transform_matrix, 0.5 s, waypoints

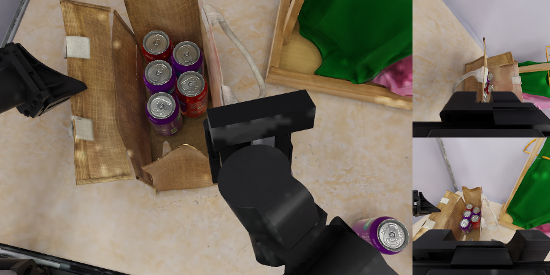R 292 -13 295, 80 36 -47, 41 -91 1, 45. L 341 259 207, 74 -39 -54, 24 -60 76, 3. Camera 147 -3 762, 27 6 -96, 22 -98 0
right matrix: 0.427 0.413 0.804 0.292 0.207 -0.911 0.358 -0.013 0.880 0.013 -0.475 0.295; gripper: 0.045
left matrix: 0.622 0.242 0.744 0.341 0.698 -0.602 -0.388 0.259 0.354 0.761 -0.544 0.207; gripper: 0.003

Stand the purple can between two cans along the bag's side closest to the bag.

right matrix: 0.383 0.330 0.863 0.313 0.139 -0.944 0.299 0.000 0.913 0.005 -0.408 0.252; gripper: 0.044
left matrix: 0.622 0.244 0.744 0.341 0.702 -0.595 -0.392 0.259 0.347 0.765 -0.542 0.207; gripper: 0.000
